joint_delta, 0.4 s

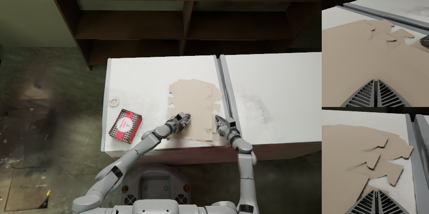R joints -69 -32 17 -102 21 -34 25, 548 -402 17, 79 19 -59, 23 -97 -1, 1. L joints 30 7 49 -87 -20 41 0, 559 -217 20, 54 -61 -58, -75 -66 -1, 1. Camera 68 -1 1304, 40 -3 -92, -2 -100 2

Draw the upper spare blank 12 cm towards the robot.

R499498496502497503501501 L533515503448501516519501
